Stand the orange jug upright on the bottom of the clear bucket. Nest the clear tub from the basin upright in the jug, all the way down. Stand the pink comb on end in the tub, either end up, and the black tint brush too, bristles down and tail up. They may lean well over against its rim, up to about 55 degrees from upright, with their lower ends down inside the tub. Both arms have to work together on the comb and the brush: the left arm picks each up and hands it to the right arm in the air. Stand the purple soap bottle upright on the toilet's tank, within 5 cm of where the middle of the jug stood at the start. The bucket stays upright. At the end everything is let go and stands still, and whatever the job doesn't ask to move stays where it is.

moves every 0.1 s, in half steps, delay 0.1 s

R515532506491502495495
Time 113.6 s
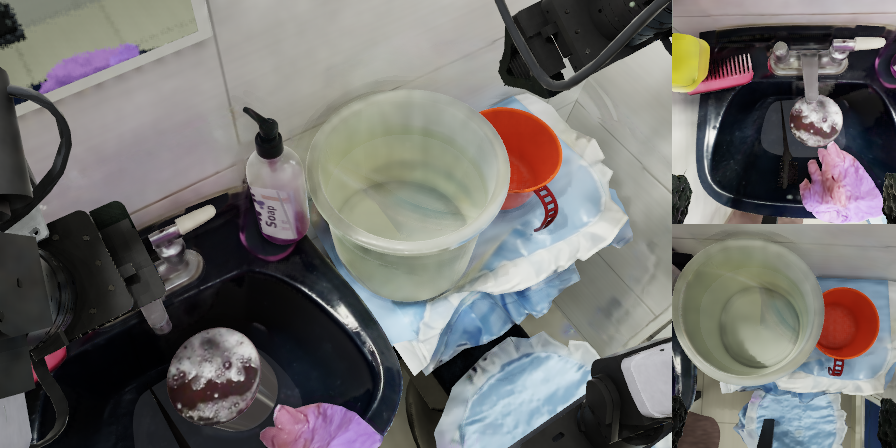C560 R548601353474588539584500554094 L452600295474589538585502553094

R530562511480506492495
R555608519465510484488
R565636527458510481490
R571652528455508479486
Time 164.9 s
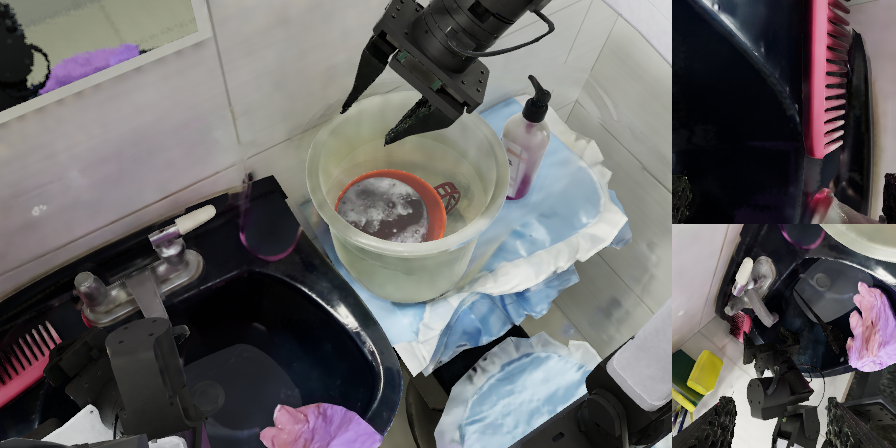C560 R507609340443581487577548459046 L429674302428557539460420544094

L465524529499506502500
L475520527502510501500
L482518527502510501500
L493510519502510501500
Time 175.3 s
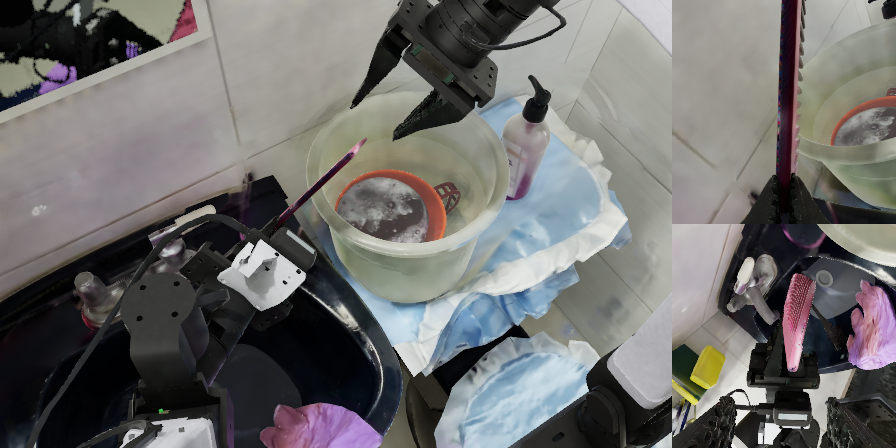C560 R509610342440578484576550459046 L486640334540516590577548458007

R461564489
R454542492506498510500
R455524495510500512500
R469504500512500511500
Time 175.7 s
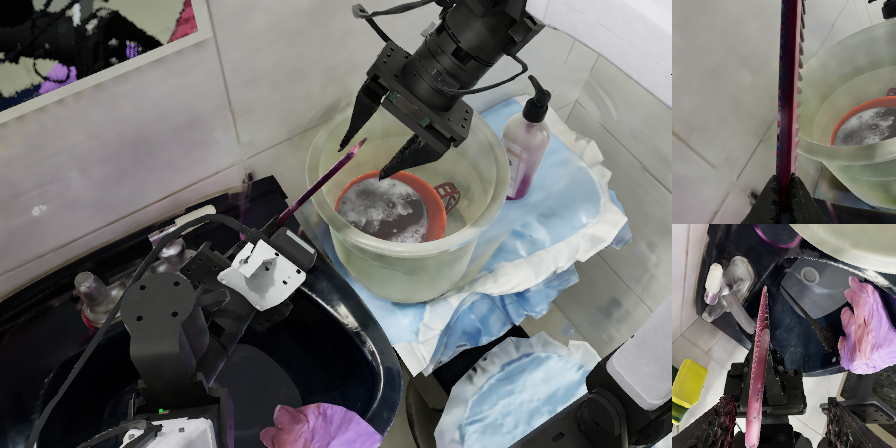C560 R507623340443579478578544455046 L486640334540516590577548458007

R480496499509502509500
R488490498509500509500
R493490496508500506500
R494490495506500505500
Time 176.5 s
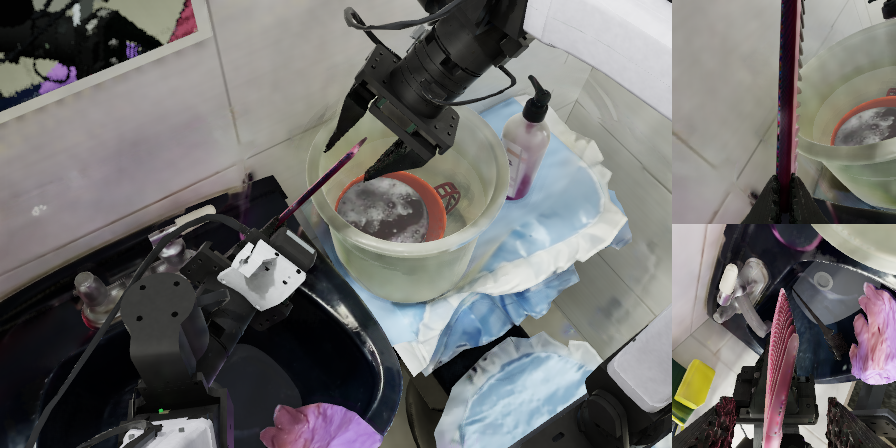C560 R503623340440578483576549457046 L486640334540516590577548458007

hold
hold
hold
hold
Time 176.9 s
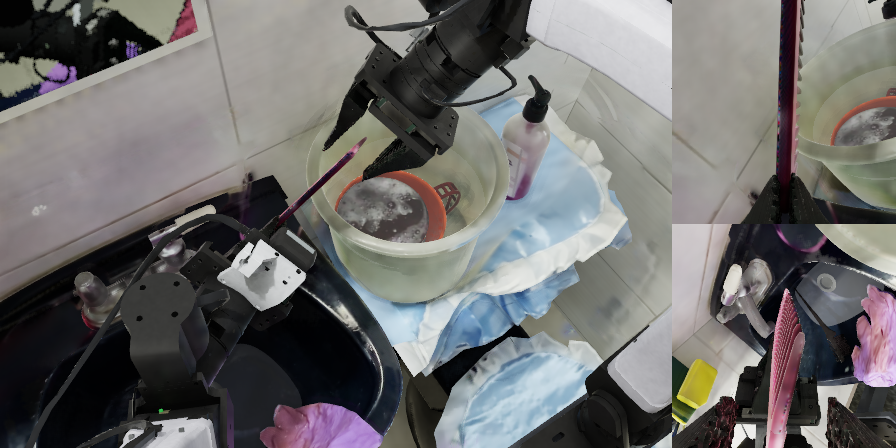C560 R503623340439577483575550457046 L486640334540516590577548458007

R501502498498500499460
R501502498498498499460
R500502500498500499476
R502502496498498499494
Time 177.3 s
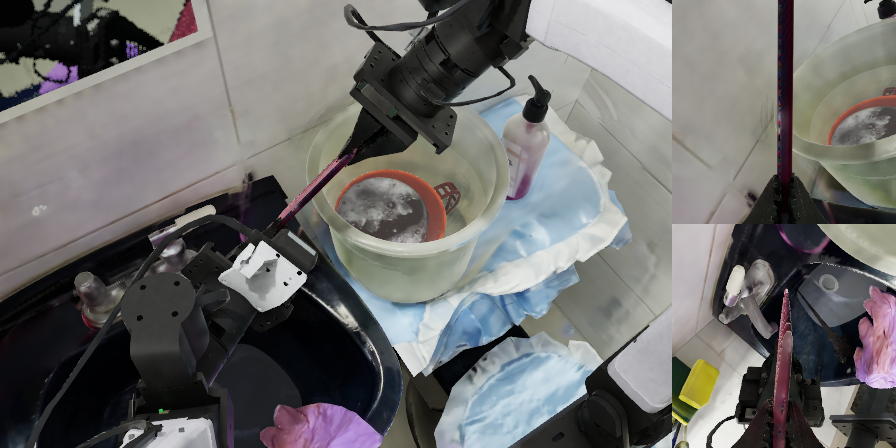C560 R503623340438577484575551457006 L486641333540516590576548457006

R502502496496498498495
R503502495496498498495
R502502496 L499500502500498500529
L499500502500498500529
L499500502500498500521
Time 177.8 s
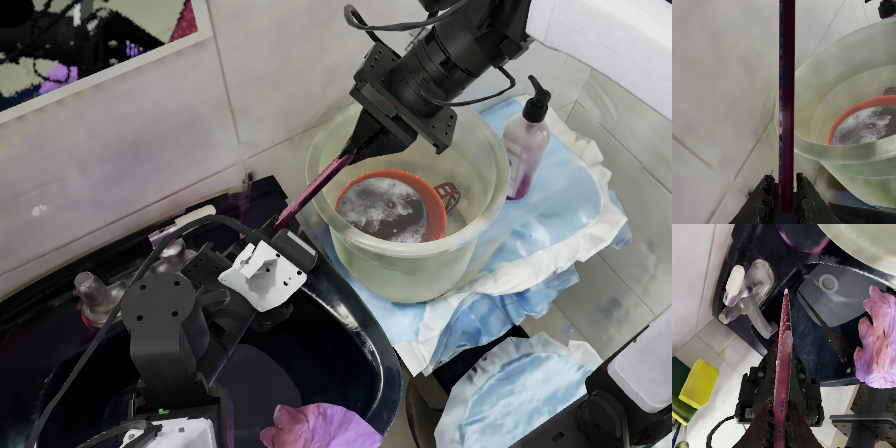C560 R503623340438577484575551457006 L486641333540516590577548457023

hold
hold
hold
hold
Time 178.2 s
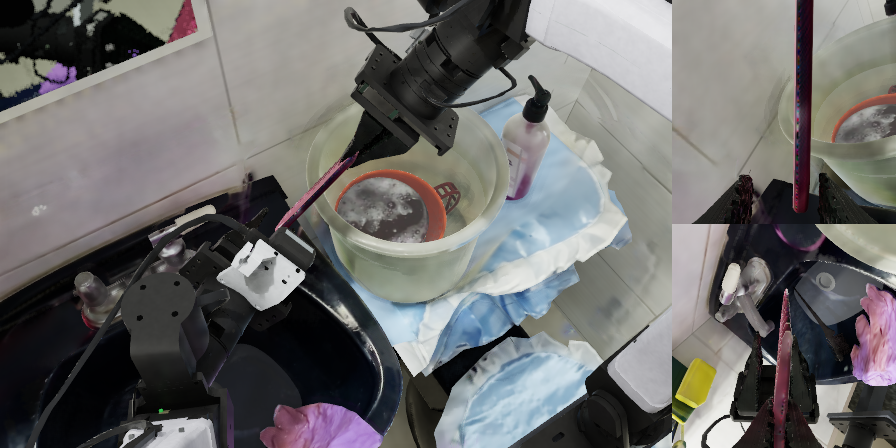C560 R503623340439577483576550458006 L485641334539517591577548458034

R512494515511488497495 L491494473
R528490528522474493495 L479490444
R552486543536456487495 L474508424488494496500
R576488553546446481495 L478530421477488493500
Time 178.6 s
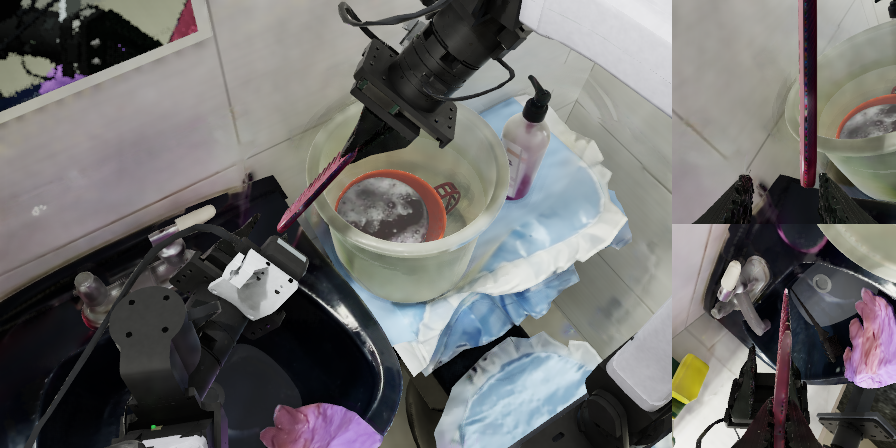C560 R504622342441579482579551466006 L482638329536514592578549462034

R596492554553436476495 L492576433452476484500
R609498551556430470495 L494614445433460477500
R601516543549430467495 L491640452420446472500
R590534540542434466495 L492656451414440471500
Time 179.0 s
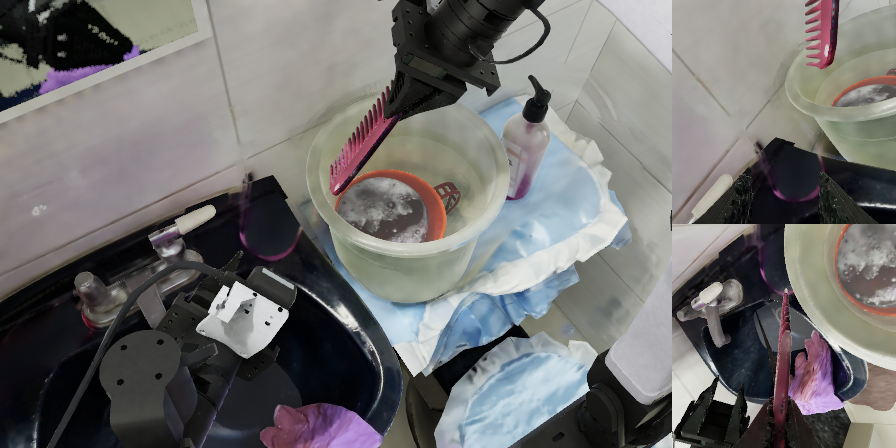C560 R514620351450586488587550498006 L480640321528522594584542465034

R565566531529440465495 L477662441410430474500
R545590530520446465495 L467658433410424478500
R530608525510456467495 L456644428415420486500
R519616528508464468495 L448630426420420493500
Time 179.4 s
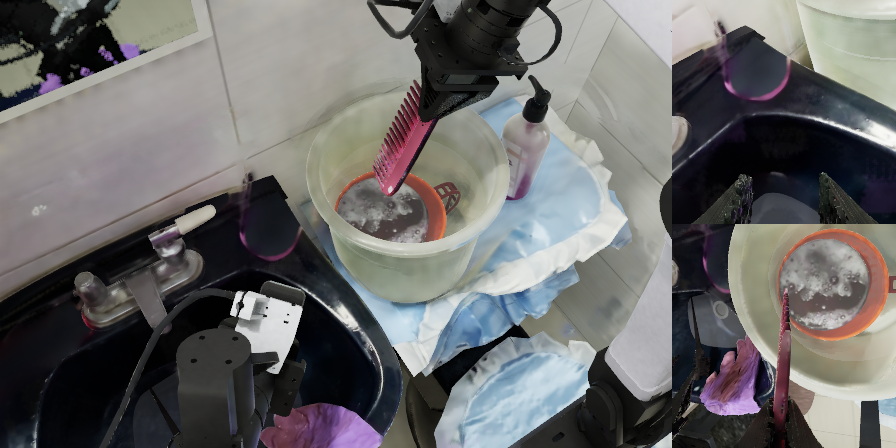C560 R525628355468594488588534533006 L481661313506559581597516481034

R509590530509472478495 L438618416428422504500
R503566529511478483495 L430610408431424512500
R504536522512488490495 L420602398435426521505
R505522516511494492495 L414592393438428529505
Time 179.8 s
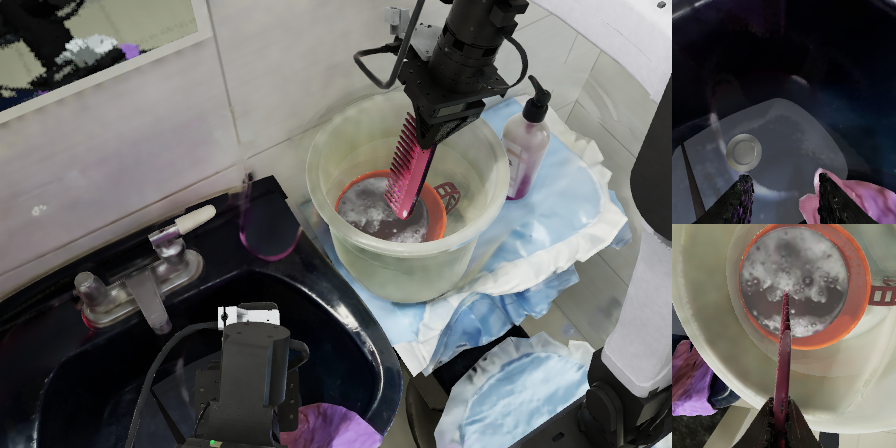C560 R526641358479597485585526545006 L474677303482581555598514513035

R505516512507496495495 L420576398446438531500
R504514509507498495495 L430562405450448531500
R504512506505498496495 L445542427462462525500
R504512506505500496495 L458528442469472520500
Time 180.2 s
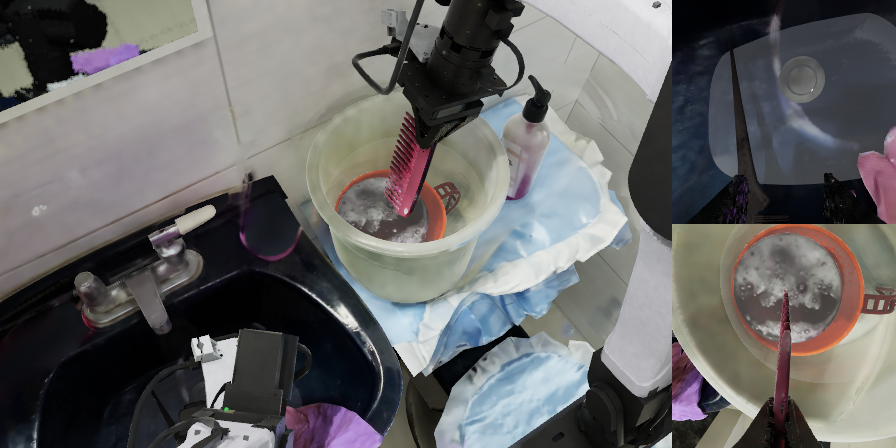C560 R526642359480597486585524547006 L466687293462588530590528534039

R504508506 L473516457479484514500
R503506504 L479512462481490511500
R501502503 L482510466482494509500
L483510467480496508500
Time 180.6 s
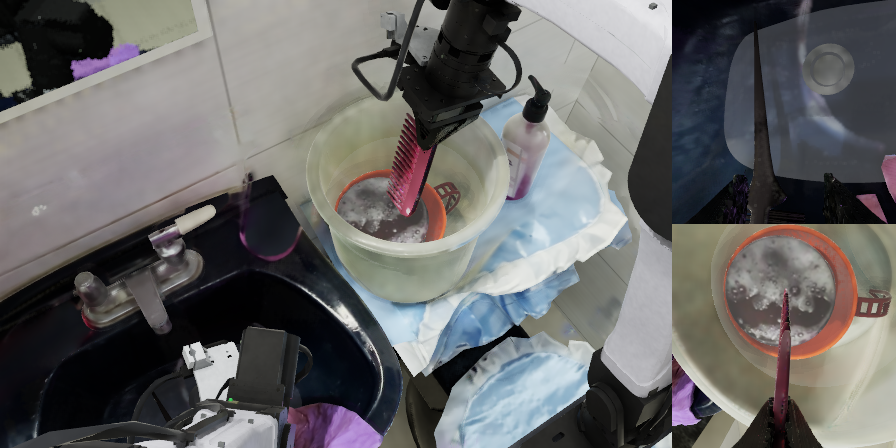C560 R527643359482598488585522548006 L463689290455587522585533541039

L485512468480498508500
L485512468480498508500
L488510471483498507500
L491506478488498505500
